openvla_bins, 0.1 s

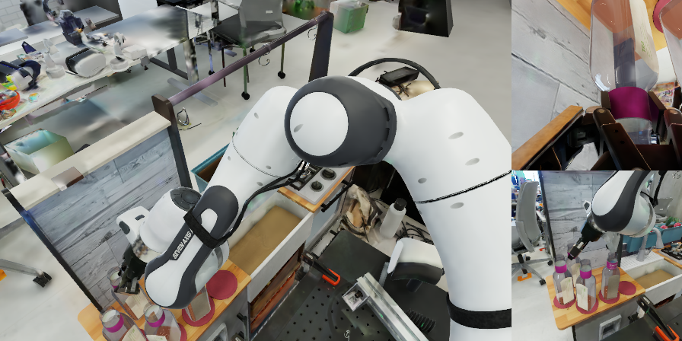R -324 267 805, -58 63 52, 14 71 -69, 39. Camera 919, 0 -71 -71

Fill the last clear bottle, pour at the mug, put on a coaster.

128 127 126 128 128 128 0
